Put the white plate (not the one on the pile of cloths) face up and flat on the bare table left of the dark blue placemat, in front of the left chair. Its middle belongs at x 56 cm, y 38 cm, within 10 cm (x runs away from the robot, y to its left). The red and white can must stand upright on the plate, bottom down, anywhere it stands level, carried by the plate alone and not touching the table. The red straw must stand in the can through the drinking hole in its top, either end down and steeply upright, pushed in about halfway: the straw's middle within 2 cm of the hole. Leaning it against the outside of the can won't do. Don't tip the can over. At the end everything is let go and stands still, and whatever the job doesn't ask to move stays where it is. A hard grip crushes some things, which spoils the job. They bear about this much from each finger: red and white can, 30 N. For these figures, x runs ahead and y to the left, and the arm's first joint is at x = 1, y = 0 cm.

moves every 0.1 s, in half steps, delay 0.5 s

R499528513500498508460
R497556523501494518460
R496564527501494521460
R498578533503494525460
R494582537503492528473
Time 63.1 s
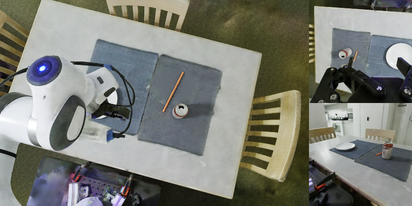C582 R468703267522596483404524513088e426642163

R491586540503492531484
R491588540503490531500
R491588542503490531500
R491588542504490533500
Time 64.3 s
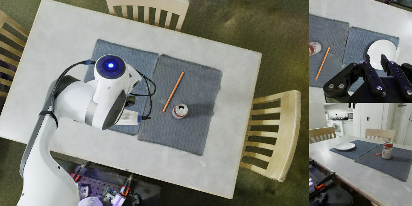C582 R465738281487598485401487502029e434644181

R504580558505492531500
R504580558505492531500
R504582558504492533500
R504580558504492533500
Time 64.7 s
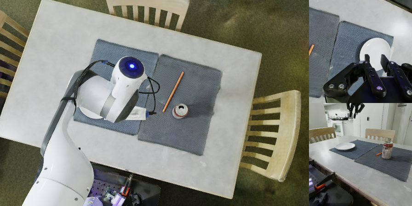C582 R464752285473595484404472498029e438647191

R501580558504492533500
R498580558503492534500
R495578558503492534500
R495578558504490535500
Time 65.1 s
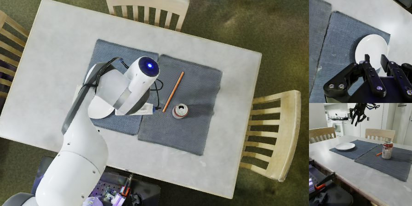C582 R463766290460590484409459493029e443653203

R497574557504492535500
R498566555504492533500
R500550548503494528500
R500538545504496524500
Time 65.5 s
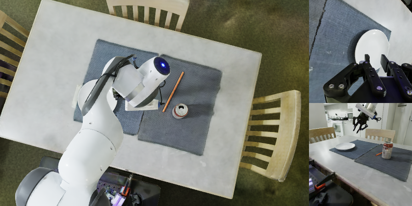C582 R463780296449584483416447490029e449662215

R498526541504496521500
R497518537506498520500
R497512534504498518500
R498508530506498517500
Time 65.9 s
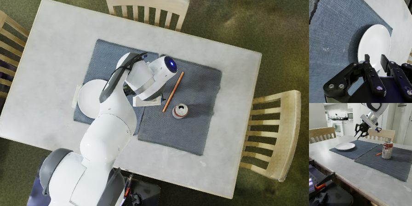C582 R462792301439577480424436486029e456674225

R498506527504500516500
R500506525504500516500
R498504524504500516500
R498504524506500514500
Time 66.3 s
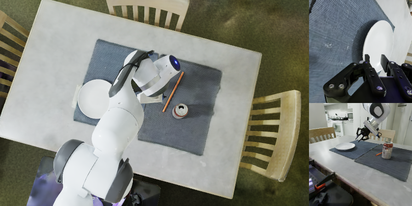C582 R462798304434572479429431484029e460682229

R498500521504500513500
R497494520504500510500
R497490517504502510500
R497486517503502509500
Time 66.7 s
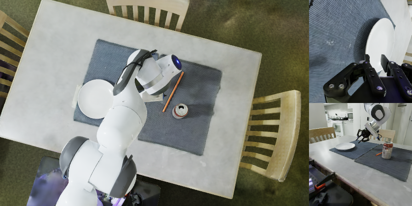C582 R462801305432570478432429484029e462687231

R497486514503502509500
R499486513503502509500
R500490511504502507500
R501496507
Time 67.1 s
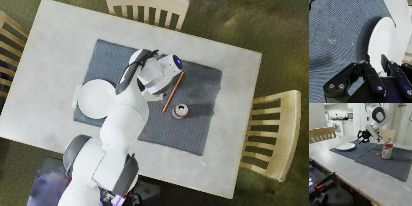C582 R462802306431569478433428483029e463690232

hold
hold
hold
hold
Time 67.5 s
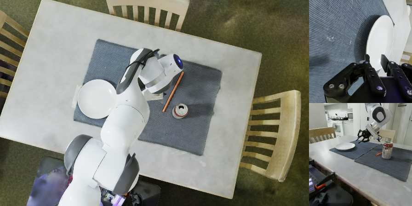C582 R462801307429568479435426483029e463690232

hold
hold
hold
hold
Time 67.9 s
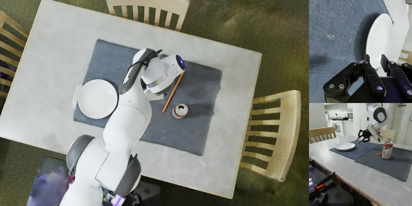C582 R462801308428566480436425482029e464691232

R493512499496500507500
R484526496494500517500
R477544494491500525500
R475558494491500531500
R482550498494500525500
R482544501497502520500
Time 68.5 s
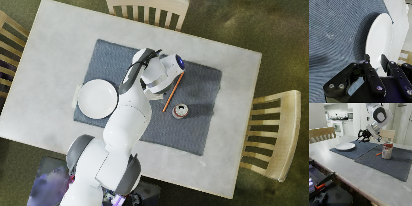C582 R462801308428566480436425482029e465692232

R483530503497502514500
R480518503499500510500
R482510501
R482508501
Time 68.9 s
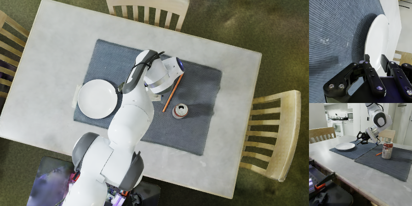C582 R458805306421557477445418485029e467698234

R483508500
R484510498
R489516497
R490522496
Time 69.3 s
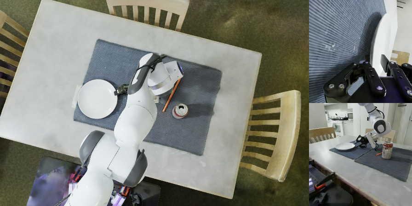C582 R454811305417550476451414486029e469706235

R492522497
R493518499
R496514501
R496510501
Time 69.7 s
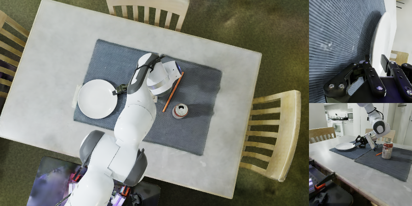C582 R453812306417550476452413486029e469707235

R496510501
R496510501
R496510501
R497510500
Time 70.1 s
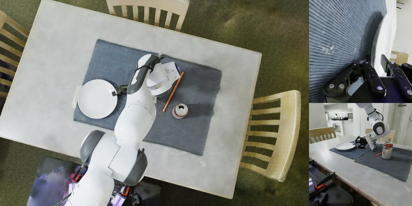C582 R452813305416549476453413486029e469708236

R497510500
R499510499
R499510499
R499504499
R499498499
R489498494
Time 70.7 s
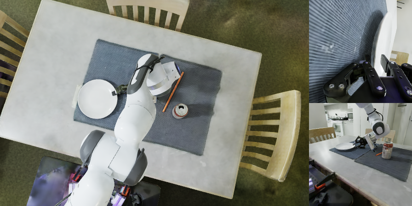C582 R452813305416549476453413486029e469708236

R479498493
R473498490
R470500487
R476500484
R480500483
R486498483497500497471
R490498484497500497471
R492498483499500499473
R492494483497498500488
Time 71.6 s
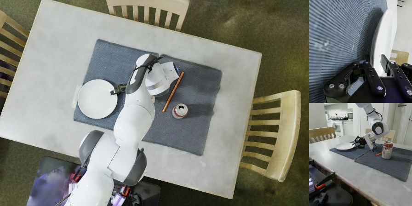C582 R450813306416549477453413486029e468707236

R493494482497498500493
R493494482497498500493
R493494482497498500493
R493494482
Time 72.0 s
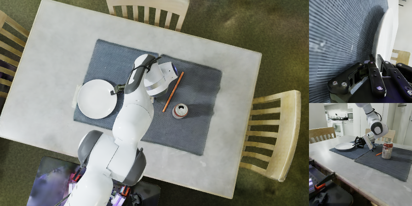C582 R449814306416550478452413486010e468706236

R493494482
R494494483
R493494484
R493486484
R493480484
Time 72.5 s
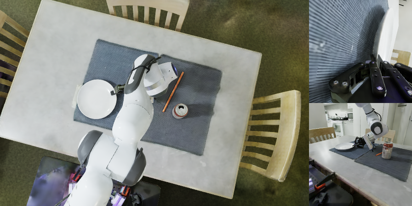C582 R449814306417550478452414486008e468705236

R493466484
R494454486
R496434487
R499416490
R499402490
R499394490
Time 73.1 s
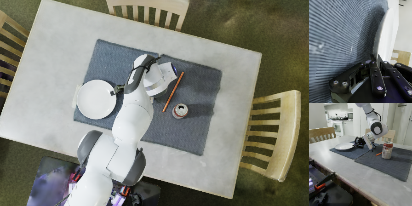C582 R449814306417550477452414486008e468705236

R497408489
R494428486494500503493
R493446484493500504493
R493456484493500504493
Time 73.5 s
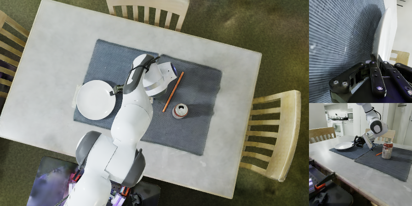C582 R448810305417551477451414486008e467701235

R494460486493500504493
R497460489494500506493
R499460493496500504493
R501468496
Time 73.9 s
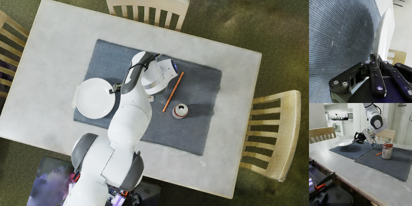C582 R449803306418552478450415484008e466696233

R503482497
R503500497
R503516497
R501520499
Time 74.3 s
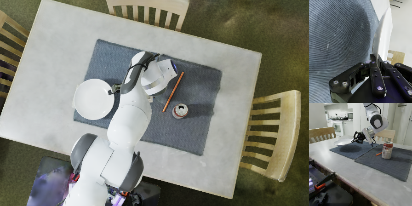C582 R448800304417550476452414486007e466695233

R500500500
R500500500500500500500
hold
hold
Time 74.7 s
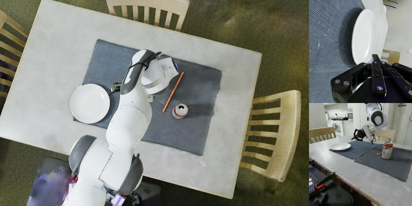C582 R448796304416549476453413487000e466692232

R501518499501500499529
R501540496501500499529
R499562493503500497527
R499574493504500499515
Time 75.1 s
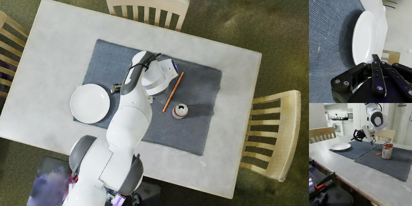C582 R447796303416549476453413488000e466692232

R500566494
R493558496
R489550500
R487540501506496500500
